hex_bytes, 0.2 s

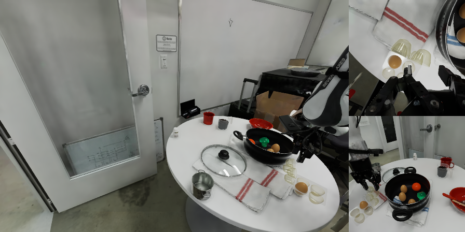R 557 441 478, 1 100 -2, 36 1 93, 52. Camera 582, 0 45 89, 100 -1 0

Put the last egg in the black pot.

76C6BA8407F180784E643
